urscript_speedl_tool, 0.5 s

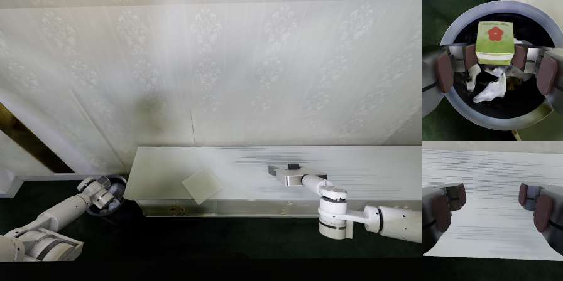R 337 885 526, 1 77 64, 100 -1 0, 101. L -687 1128 503, -37 88 29, 60 -1 80, 54. Base. Camera 983, -2 78 63, 100 2 0

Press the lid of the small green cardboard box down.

speedl(in_tool([0.000, 0.000, 0.000, 0.00, 0.00, 0.00]), a=5) # right
rq_move(1) # right
speedl(in_tool([-0.011, -0.007, 0.051, 0.00, 0.02, 0.00]), a=5) # left
rq_move(123) # left
set_base([0.000, 0.000, 0.002])
